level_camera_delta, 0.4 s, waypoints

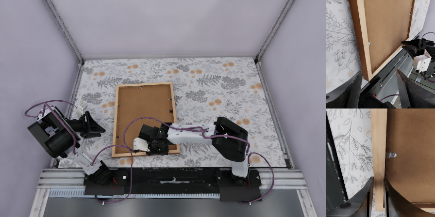R -27 929 276, -23 97 -4, -7 2 100, 15. L -319 865 360, 77 56 30, 58 -82 3, 54. Camera 959, -2 87 49, 100 2 0

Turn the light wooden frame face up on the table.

R499433505484500501485 L500500500500500500501
